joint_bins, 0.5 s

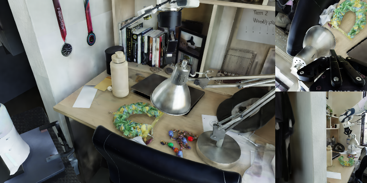R joints -9 14 -6 -91 -14 100 17, 581 -215 358, -15 -23 -96, 48 83 -28, 0. Camera 124 -683 683, 46 67 -58, 82 -57 0

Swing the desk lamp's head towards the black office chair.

119 135 124 129 126 137 120 1
